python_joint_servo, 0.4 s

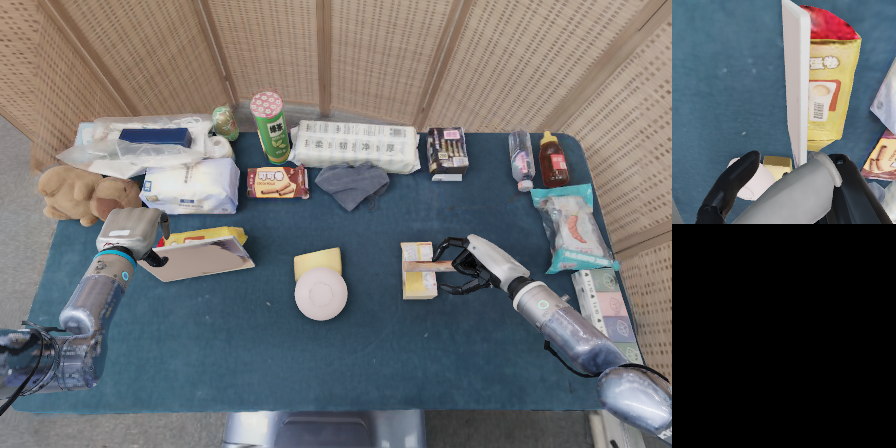R joints 22 -54 41 -107 -42 9 8, 399 -204 213, -19 87 -46, 98 18 -7, 44, tips -26 96 115, -48 134 134, -43 84 83, -61 79 77, -73 80 61. L joints -101 -60 45 -117 7 54 -3, 429 316 194, 0 -32 -95, 98 17 -6, 37, tips 15 95 119, 34 130 141, 29 76 82, 46 81 73, 59 83 56. Camera 231 -15 860, 37 1 -93, 4 -100 1
right.servo_j([0.376, -0.936, 0.721, -1.873, -0.735, 0.163, 0.138])
right.gripper.move(0.044)
right.move_thumb(-0.026, 0.096, 0.115)
right.move_index(-0.048, 0.134, 0.134)
right.move_middle(-0.043, 0.084, 0.083)
right.move_ring(-0.061, 0.079, 0.077)
right.move_little(-0.073, 0.080, 0.061)
left.servo_j([-1.759, -1.040, 0.787, -2.042, 0.129, 0.951, -0.050])
left.gripper.move(0.037)
left.move_thumb(0.015, 0.095, 0.119)
left.move_index(0.034, 0.130, 0.141)
left.move_middle(0.029, 0.076, 0.082)
left.move_ring(0.046, 0.081, 0.073)
left.move_little(0.059, 0.083, 0.056)

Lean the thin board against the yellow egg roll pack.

right.gripper.move(0.049)
right.move_thumb(-0.026, 0.096, 0.114)
right.move_index(-0.048, 0.133, 0.134)
left.servo_j([-1.352, -0.786, 0.785, -1.978, 0.806, 1.014, -0.311])
left.gripper.move(0.043)
left.move_thumb(0.015, 0.095, 0.118)
left.move_index(0.034, 0.129, 0.141)
